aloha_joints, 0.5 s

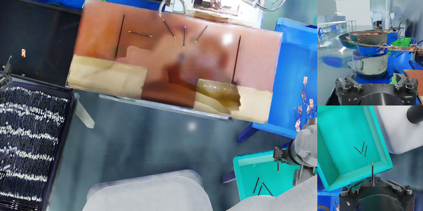R joints -82 -53 -16 132 -38 9 -1, 167 -419 -33, 1 1 -100, 33 94 1, 4. L joints 76 -45 -49 -121 -50 34 6, 541 326 154, 93 -25 -27, -26 -96 -1, 88. Camera 85 -47 1136, 25 -4 -97, -15 -99 0
[1.324, -0.778, -0.859, -2.108, -0.868, 0.600, 0.107, 1.00, -1.428, -0.920, -0.278, 2.298, -0.655, 0.157, -0.013, 0.04]

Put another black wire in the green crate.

[1.324, -0.778, -0.859, -2.108, -0.868, 0.600, 0.107, 1.00, -1.631, -0.682, -0.181, 2.182, -0.672, 0.109, -0.133, 0.00]
